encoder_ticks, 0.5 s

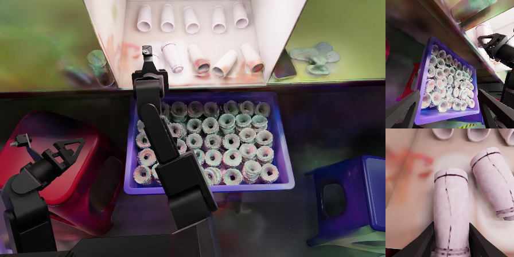R joints -38 0 22 -77 -5 -20 65, 625 -96 39, 75 2 -66, 3 -100 0, 43. L joints 0 7 0 125 37 27 -69, 392 115 41, 75 -49 -45, 6 -62 78, 79. Camera 107 -176 750, 42 -5 -91, -5 -100 3
1613,2043,2302,1170,1986,1818,2793,43,2053,2125,2052,3474,2471,2356,1258,79

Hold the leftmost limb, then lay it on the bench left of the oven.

1667,2067,2300,971,1933,1775,2924,0,2071,2198,2031,3478,2612,2495,1270,80
